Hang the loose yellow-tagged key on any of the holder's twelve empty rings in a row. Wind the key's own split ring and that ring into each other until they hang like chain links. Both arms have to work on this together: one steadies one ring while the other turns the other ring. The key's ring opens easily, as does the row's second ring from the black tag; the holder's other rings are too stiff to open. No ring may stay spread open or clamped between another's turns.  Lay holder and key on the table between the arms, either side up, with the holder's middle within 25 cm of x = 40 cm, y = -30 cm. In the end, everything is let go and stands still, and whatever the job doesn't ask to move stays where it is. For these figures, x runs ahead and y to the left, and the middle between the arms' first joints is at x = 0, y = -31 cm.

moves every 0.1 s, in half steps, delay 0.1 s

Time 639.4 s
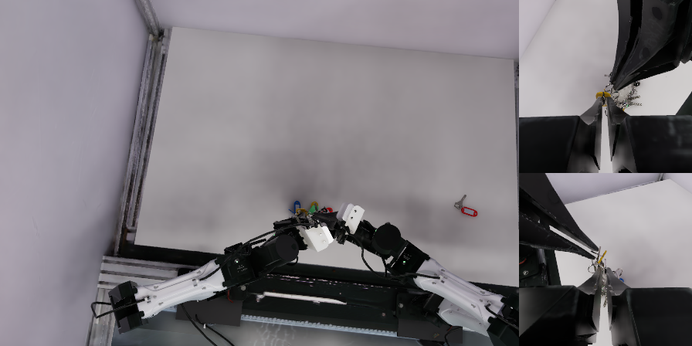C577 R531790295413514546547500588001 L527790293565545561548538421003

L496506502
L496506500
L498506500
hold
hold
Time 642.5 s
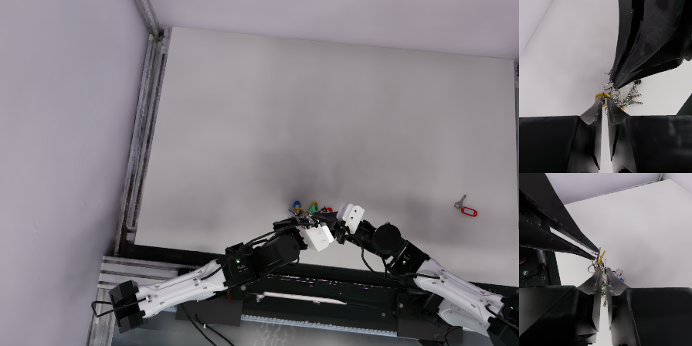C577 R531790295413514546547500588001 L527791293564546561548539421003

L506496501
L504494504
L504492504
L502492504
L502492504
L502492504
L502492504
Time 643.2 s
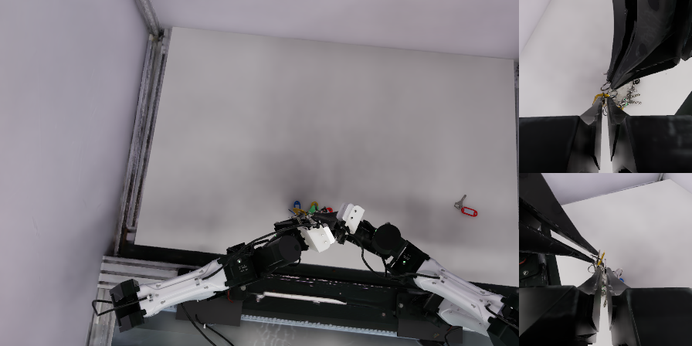C577 R531790295413514546547500588001 L527792293564547561547539421003

L502492502
L502494502
hold
hold
hold
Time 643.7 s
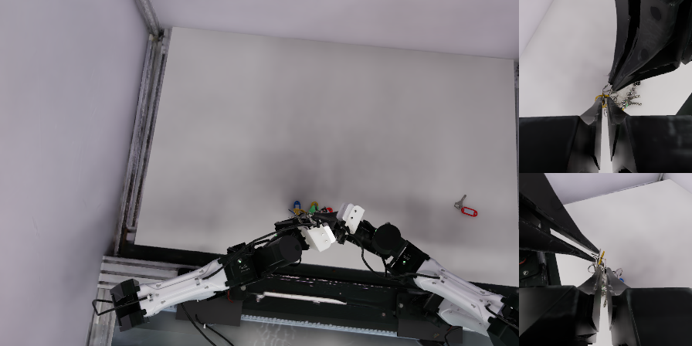C577 R531790295413514546547500588001 L528790293564546562548539422003

hold
hold
R498500500
hold
R498500498
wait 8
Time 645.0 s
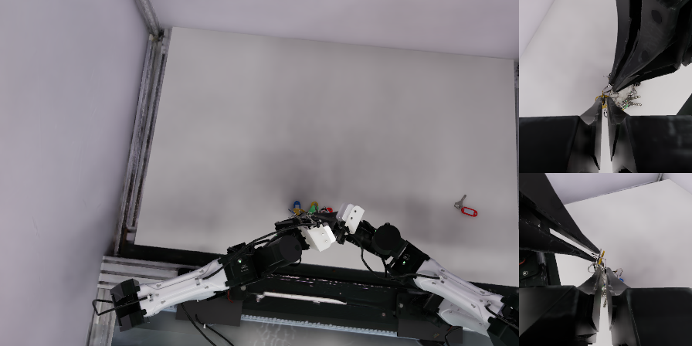C577 R531790295413514547547499588001 L527790293564546562548539422003

hold
R498500498
R498500496
R498500496
R498500496
R498500496
R498500496
R498500496
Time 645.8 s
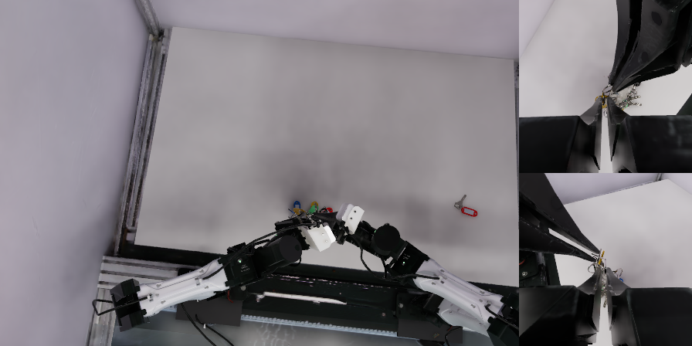C577 R531790295413514547548499588001 L527790293564546562548539422003

R498500496
R498500496
R498500496
R498500496
hold
R498500496
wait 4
R498500496500496502500
R497500494
R497500494
R497500492
R497500492
R497500492
R497500492
R497500492
R497500492
R497500494
R497500494
R497500494
R497500494
R497500494
R497500494
R497500494
R497500494 L498500500502502502497
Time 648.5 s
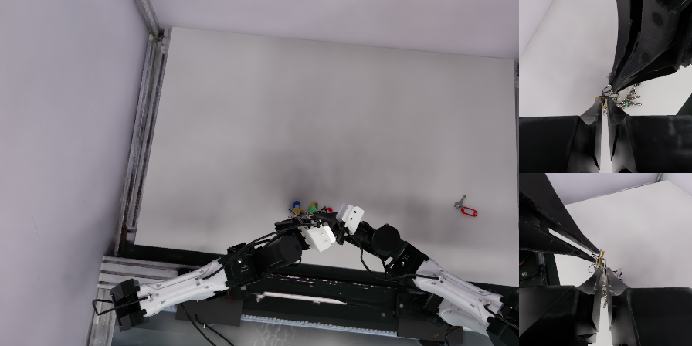C577 R531790295413513547548499588001 L527790293564546562548539422003

R497500494
R497500494
R498500496 L498500502504502504497
R498500496
R498500496
R498500496
R498500496
R498500496
R498500496
R498500496
R498500496
R498500496
R498500496
R498500496
R498500496
R497500494
R495500494
R495500492498496500500
R495500492
R495500492
R495500492
R495500492
R495500492
R495500492
R495500492
R495500492
R495500492
R495500492
R495500492
R495500492
R495500492
R495500490
R493500489
R493500489
R493500487
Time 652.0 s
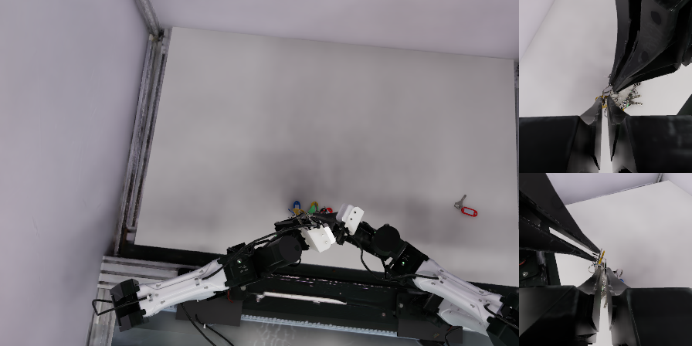C577 R531790294413513547547499588001 L527790293564546562547540421003

R493500489
R493500489
R493498491
R493498491 L502498504
R493496491 L504498504
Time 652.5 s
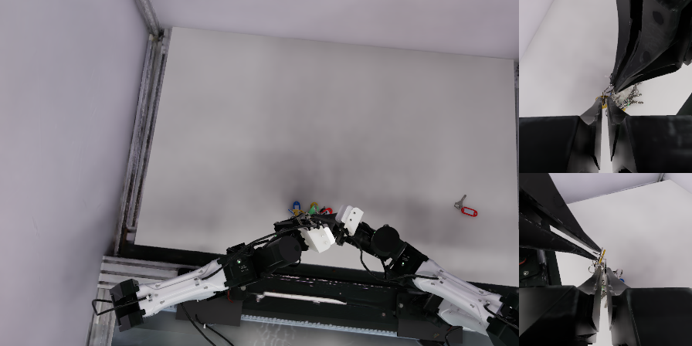C577 R530791294413514546547499588001 L527791293564546562547541421003

R493496491 L504498504
R493496493 L504498502
R493496493 L504496502
R495496494 L504496502
R495496494 L504498502
R495496494 L506498501
R495496494 L506498501
R495496494 L506500499498500496497
R495496494 L508498499495498492497
R495496494 L508498499495498492497
R495496494 L508498499495498492497
R495496494 L508496497497498492497
R495496494 L508496497497500492497
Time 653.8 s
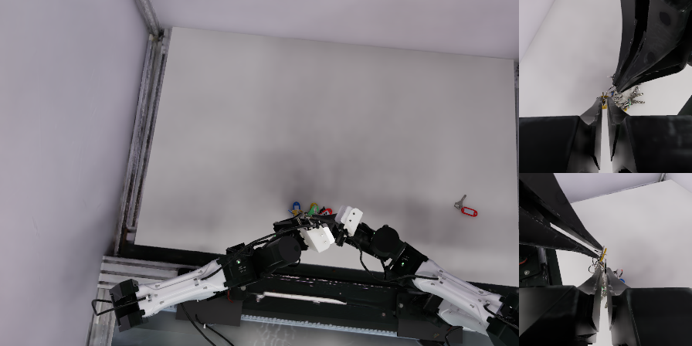C577 R530791293412514546546499589001 L526791293563546562547541422003

R495496494 L508498499497500492497
R495496494 L508498499497500494497
R495496494 L508500499497500494497
R495496494 L510500497497500494497
R495496494 L508498499497500494497
R495496494 L508500499497500494497
R495496494 L508498499497500494497
R495496494 L508498499497500494497
R495496494 L508500499497500494497
R495496494 L508498499497500494497
R495496494 L512498495493498491497
R495496494 L513500491489498487497
R495496494 L513498491491498487497
R505498508 L509500493493498491497
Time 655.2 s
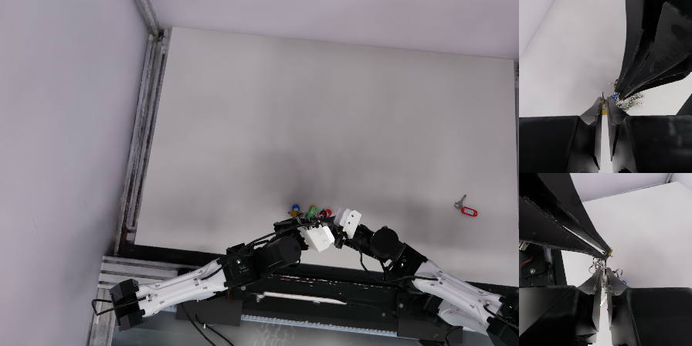C577 R528790290409513540541500591001 L527790293564546562549538422003

R520502536502516496500 L505504493493498495497
R522504542501520494500 L502504496
R522504540501520494500 L500506496
R517504532501516494500 L498506498
R513502525502514496500 L498508498
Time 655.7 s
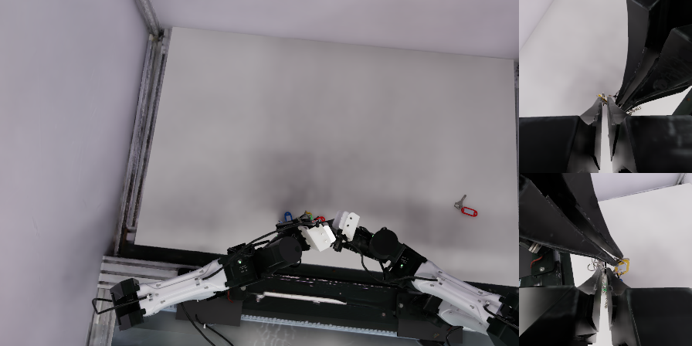C577 R528790289408513538539502592001 L529790292565544562551535421003

R510500519502510496500 L498508498
R508500517502510498500 L496508498
R508500515502508498500 L496508498
R507500513504508498500 L496510496
R507500513504508498500 L496510496
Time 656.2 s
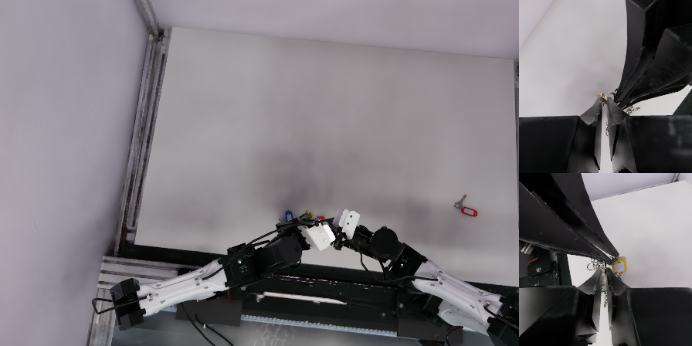C577 R528790290409514540541502591001 L529789293565544562552534422003

R507500511504506498500 L496510496
R505500510504506500500 L496510496
R505500510 L498510496
R505500508 L497510494
R505500508 L497510494
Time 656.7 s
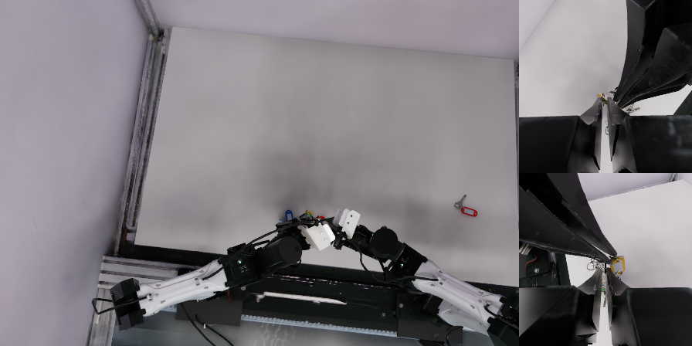C577 R528790290410514542542502591001 L529789293565543563553534422003

R503500506 L497510494
R503500506 L497510494
R503500506 L497510494
R503500506 L497510494
R503500506 L496508498
R503500506 L494506503
R503500506 L491502507499502506497
R502500504 L491500507499504506497
R502500502 L489498507501504506497
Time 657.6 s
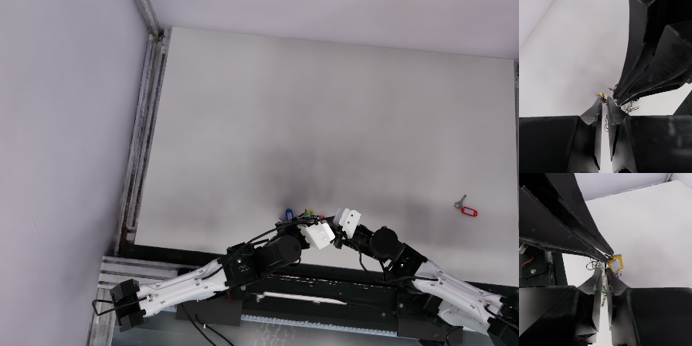C577 R530790293412514546546499589001 L527791293564547561551533421003

R495500490498494502500 L493482515506502499497
R497500494496494502500 L491480515508502501497
R500500496 L490478515510502501497
R502500500496496502500 L489478513512502503497
R502500502 L487478513512500503497
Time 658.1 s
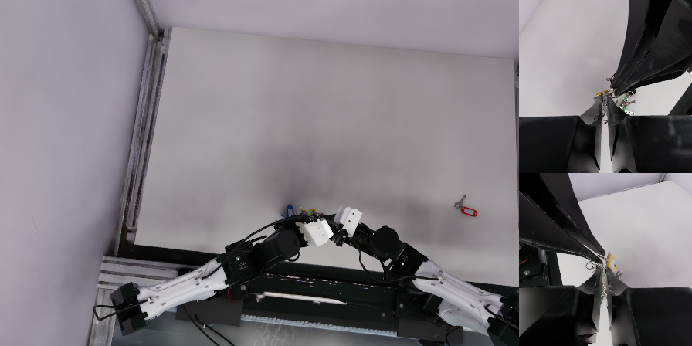C577 R530790293412514546546499589001 L527791293565548559550532419003

R502500504496498502500 L487478511512500503497
R505500506 L487480509512498503497
R505500506 L489482507512498503497
R504500504 L490484505512498503497
R502500504 L492488505512498503497
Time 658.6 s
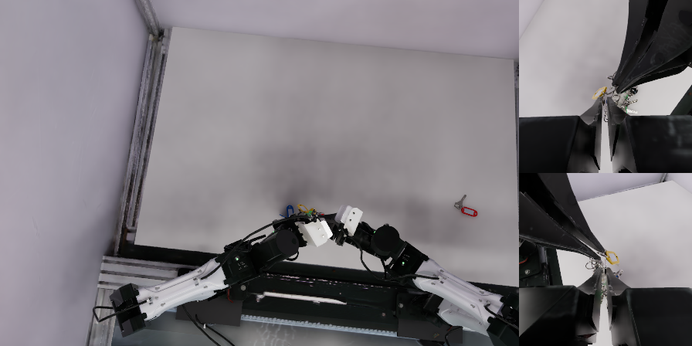C577 R531790295413514547547499588001 L525792294564549560549534420003

R495500492 L502486502512500499497
R483500476496488502500 L507480507514498495497
R481500472496486502500 L507478511516496494497
R483500476496488502500 L507478513516496494497
R486500479496490502500 L506480516516494494497
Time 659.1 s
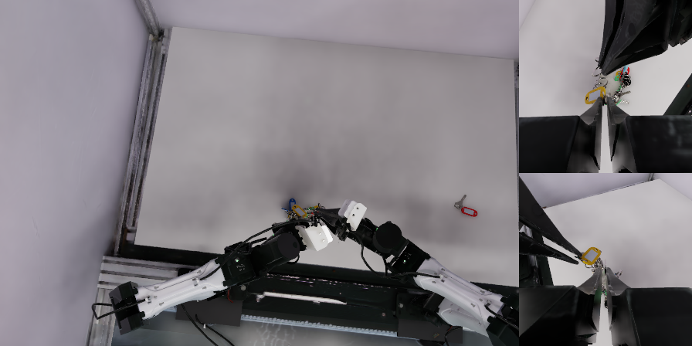C577 R533790297415514551551498586001 L526793291565551557545534418003

R488500483496492502500 L504480520516492494497
R493500489496494502500 L502480522516492494497
R495500494 L502480522516492494497
L502480522516492494497
L502480522516492494497
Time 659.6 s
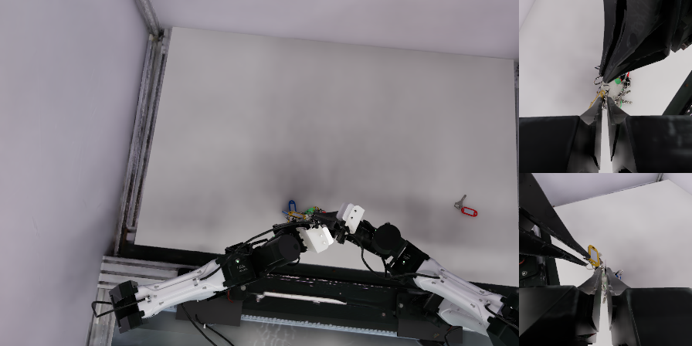C577 R531790295413514547547500588001 L526793291565551557545535418003

L504480520513492493497
L506480517511494493497
L507480511509496493497
L507486507505500493497
L504492502
